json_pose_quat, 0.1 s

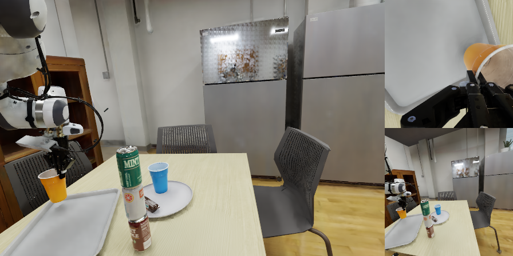R 536 409 157, -1 15 -99, -5 99 15, 5. Camera -16 -327 485, 93 30 -24, 28 -96 -8
{"arm": {"position": [0.536, 0.409, 0.157], "rotation": [0.006, 0.024, -0.997, -0.075], "gripper": 0.005}}

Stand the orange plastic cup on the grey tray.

{"arm": {"position": [0.546, 0.416, 0.135], "rotation": [0.010, 0.020, -0.997, -0.068], "gripper": 0.000}}
